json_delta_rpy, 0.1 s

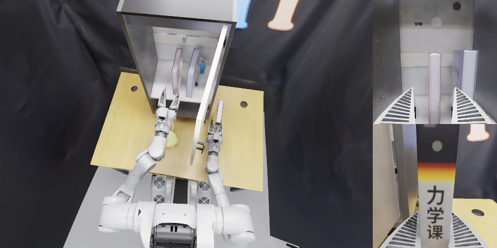R 565 -224 165, 96 -13 -25, -13 -99 2, 50. L 592 62 503, 99 -14 -5, -14 -99 0, 67. Camera 51 -27 1420, 37 0 -93, 4 -100 1

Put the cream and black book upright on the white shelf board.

{"right": {"position": {"x": -0.2, "y": -0.7, "z": 3.1}, "grip": 0.07}}
